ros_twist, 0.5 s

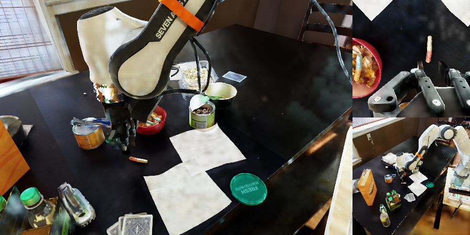R 602 206 52, -1 -1 -100, -31 95 -1, 32. Camera 219 491 493, 48 -63 -61, -82 -58 -4

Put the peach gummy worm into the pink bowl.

twist: {linear: {x: -0.021, y: -0.007, z: -0.040}, angular: {x: 0.00, y: 0.00, z: 0.00}}
gripper: {position: 0.032}
